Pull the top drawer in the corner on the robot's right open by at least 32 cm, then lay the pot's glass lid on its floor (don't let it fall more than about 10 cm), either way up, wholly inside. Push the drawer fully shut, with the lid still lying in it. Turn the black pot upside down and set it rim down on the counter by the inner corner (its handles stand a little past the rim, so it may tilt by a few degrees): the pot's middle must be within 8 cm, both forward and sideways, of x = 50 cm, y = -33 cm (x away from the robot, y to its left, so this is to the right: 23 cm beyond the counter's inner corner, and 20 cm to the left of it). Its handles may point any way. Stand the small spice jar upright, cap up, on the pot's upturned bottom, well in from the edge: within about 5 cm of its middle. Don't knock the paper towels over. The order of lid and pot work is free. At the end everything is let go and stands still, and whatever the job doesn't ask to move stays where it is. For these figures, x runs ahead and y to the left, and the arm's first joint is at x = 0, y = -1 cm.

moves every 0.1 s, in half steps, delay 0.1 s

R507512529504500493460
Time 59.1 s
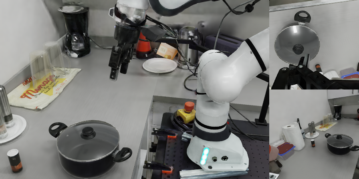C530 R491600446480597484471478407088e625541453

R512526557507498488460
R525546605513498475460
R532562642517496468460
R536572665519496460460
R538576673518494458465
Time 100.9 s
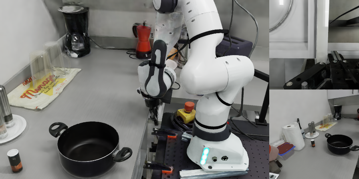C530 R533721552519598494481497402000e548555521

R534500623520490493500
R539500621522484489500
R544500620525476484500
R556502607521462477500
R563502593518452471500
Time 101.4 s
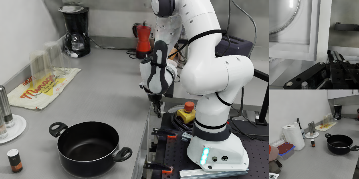C530 R539721570524597504488507401000e546558523

R569504569510442465500
R573504551504436459500
R573504537498432458500
R574504531496430457500
R579506531494430460500e429546484
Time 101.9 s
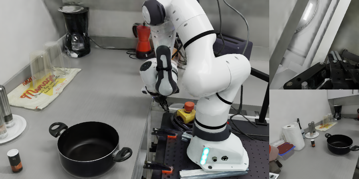C530 R552723579540590517525507403000e537563522

R583508536491430461500e431554488
R582512542490432465500
R575516545489432469500
R563520552489436474500
R551524557488440475500
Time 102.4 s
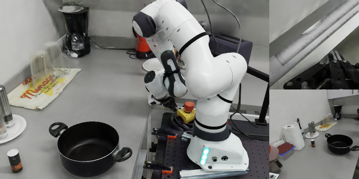C530 R566726581550581529562490422000e528572520

R537528561492446477500
R528532561494448478500
R520532563496452482500
R513532564500458484500
R508530566503464486500
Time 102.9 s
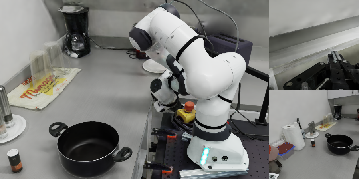C530 R574731587551576540581474448000e523584522

R504526568507468488500
R504518568512478491500
R503512565515484494500
R503508561515492497500e508528511
R503504554516494500500
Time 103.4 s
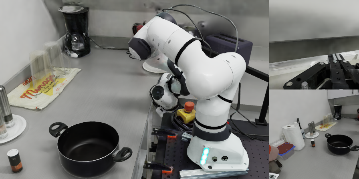C530 R575736596550571551586468460000e522593523

R502502542512498502500
R501498532510498503500
R501492532508498502500
R501490532508498502500
R501488532507498504500
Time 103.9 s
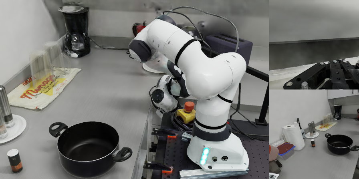C530 R575738598550568553586468460000e523595524

R501488532507498504500
R501488532507498504500
R501488532508498502500
R497478510502502505540
R492470486496506507540
R488458459490512510540
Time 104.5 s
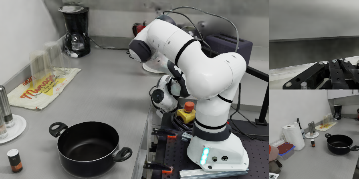C530 R575738597550569553586469460008e523594524

R482446436485516515540
R477432412482522517540
R473420399481528519540
R463406396486542522540
R468416417490536518538
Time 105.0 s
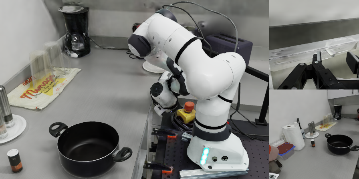C530 R572734589550576542583472452055e522587522

R458404414494548524529e535352464
R441382416500558530520e572318459
R424356418507570533510
R408332418509574534500
R399318418510576535500
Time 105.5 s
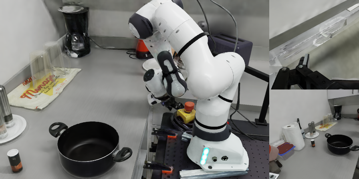C530 R563720579551582527565484426088e526567515

R399320402508576536500
R403328386506574535500
R406340372504574534500
R410350365502574533500
R411358363504576534500
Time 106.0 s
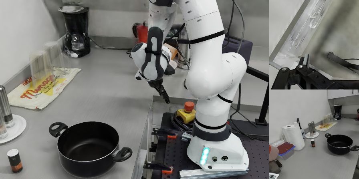C530 R541690564542590507520498402088e544538498

R412364364505576532500
R411378358506572531500
R407388352506566526500
R406410342505556523500
R404426337506548519500
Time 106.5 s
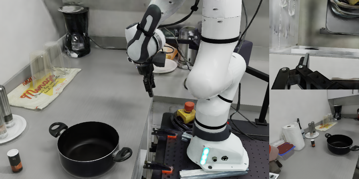C530 R525671544527596494482499402088e557525481

R407450331506538515500
R410468331505530512500
R418486328504524509500
R425496328505520507500
R440504324505518507500
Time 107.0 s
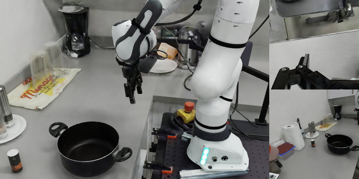C530 R506664515519598491465499407088e564522467

R450510323505516507500
R469516322504516509500
R484520323504516509500
R504524325506516510500
R517526325505516512500
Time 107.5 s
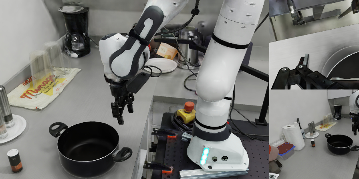C530 R497668481518598490459498409088e565521461

R523524340505516512500
R524522354505514512500
R520514392504514509500
R515510422504512509500
R510504460502510508500
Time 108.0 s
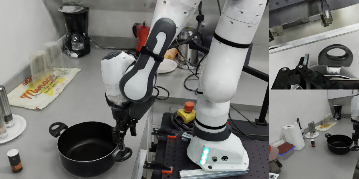C530 R500673451515598490455497411088e567521456

R506500485503510506500
R504498497503508506500
R502498501503508506500
R502498501503508506500
R502498501503508506500
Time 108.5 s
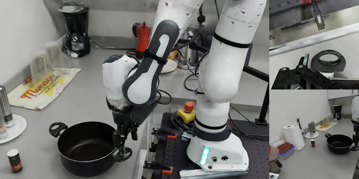C530 R500673449514598489454497411088e568521455

R504498500504506505500
R504496500
R504496502
hold
hold
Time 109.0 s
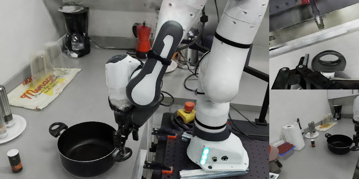C530 R500673449511599491451497413088e570521455

hold
hold
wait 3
R499532502
R499560502498500499500
R502588501
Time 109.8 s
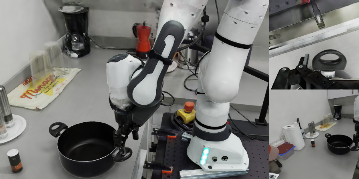C530 R500673449510599491451497413088e568521455

R503606499
R492600502
R478586506497498494500
R461562513496498495500
R449544518
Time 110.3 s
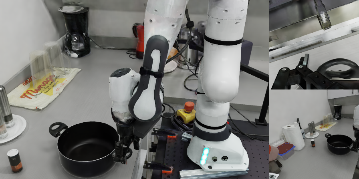C530 R501687450510599491450498414088e550524458

R446530521
R449522522
R463518518
R477514513
R487512507
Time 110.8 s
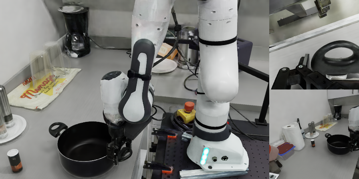C530 R493690453510599491449497414088e541527461

R493510505
R494510503
R495510504
R495508504
R496508503
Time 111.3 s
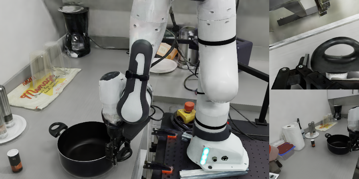C530 R492691454510599490449497414088e539528461

R498504499
hold
R502498496
R502496496
R502496496
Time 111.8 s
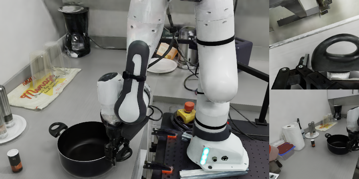C530 R492692454511599490450497413088e537528462

R501496498
R503496499
R502496501
R502496501
R502496501
R502496501
R502496501
R502496501
R503496499
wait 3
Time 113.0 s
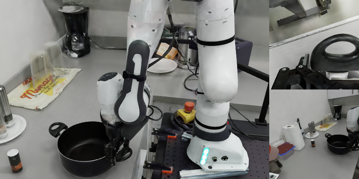C530 R492692454511599490450497413088e538528462

hold
hold
hold
hold
hold
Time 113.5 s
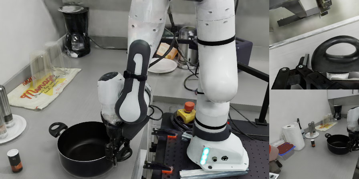C530 R492692454511599490450497413088e538528462

hold
R498500499502500501460
R498500499502500501460
R498500499502500501460
R498502499502500501460
R498502499502500501460
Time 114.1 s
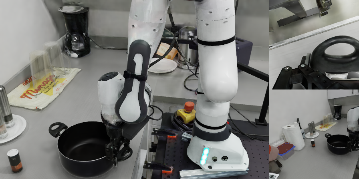C530 R492691454511599490450497413083e538528462

R498502499502500501460
hold
hold
hold
hold
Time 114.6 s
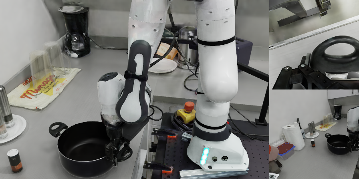C530 R492691454511599490450497413083e539528462

R490472506498498499490
R484444509497498496490
R474398515495498493490
R461356522494496490490
R456326526492496489490
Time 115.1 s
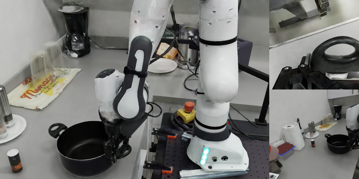C530 R491686454514598490450498413084e544526461

R457312529491494491490
R465308527491494488490
R471312523489494487490
R475314521486494483490
R477316517484494482490
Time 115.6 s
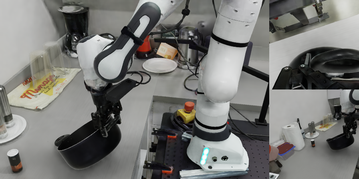C530 R485657457522596486450499413084e564521459

R478316520485494481490
R477314522484494482490
R495334552486490483490
R513354582487486486490
R537398616490482490490
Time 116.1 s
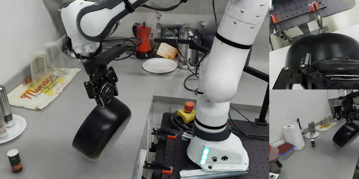C530 R484629462534592481451500413084e571521459

R557432633490480493490
R570458640492480493490
R576468637491480495490
R580472634491478495490
R582474631493478496490
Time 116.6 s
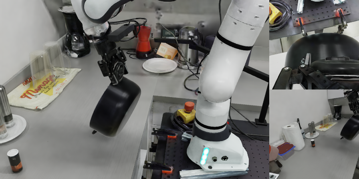C530 R495622487541590484460502409084e573521461

R583474632493478496490
R583472632492478498490
R583472632492478498490
R583472632492478498490
R581474632492478498490
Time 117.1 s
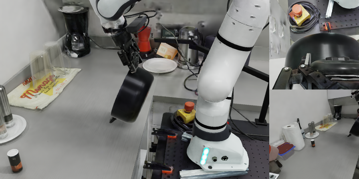C530 R510623514546588488470502405084e575521463

R576474637494478499490
R574476640494478499490
R573478642495480497490
R580480641494482494490
R586482640493486492490
